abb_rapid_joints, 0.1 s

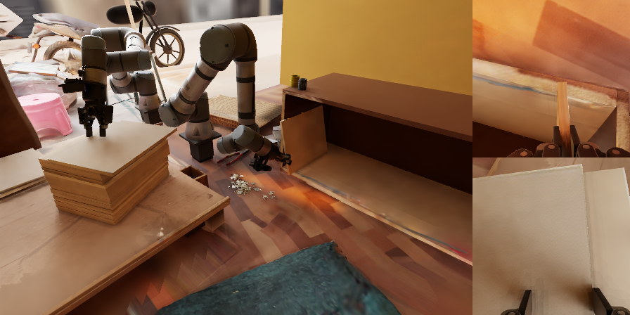R joints -22 -138 -47 -59 81 38, 504 477 230, 31 34 -89, 49 -85 -16, 61. L joints 16 -134 -136 27 134 107, -183 746 -33, -76 13 -64, 6 -96 -26, 12. Camera 666 1462 614, -53 -69 -49, -78 63 -3
T_ROB_R: MoveAbsJ [-22.3,-138.2,-47.2,-58.6,81.3,37.7], vmax, fine, tool0;
T_ROB_R: g_MoveTo 60.6;
T_ROB_L: MoveAbsJ [16.2,-133.5,-136.0,27.5,133.5,107.1], vmax, fine, tool0;
T_ROB_L: g_MoveTo 11.9;

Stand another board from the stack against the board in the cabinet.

T_ROB_R: MoveAbsJ [-21.3,-138.8,-46.9,-57.2,80.2,38.8], vmax, fine, tool0;
T_ROB_R: g_MoveTo 60.2;
T_ROB_L: MoveAbsJ [21.6,-134.9,-135.9,33.0,130.8,113.4], vmax, fine, tool0;
T_ROB_L: g_MoveTo 0.0;
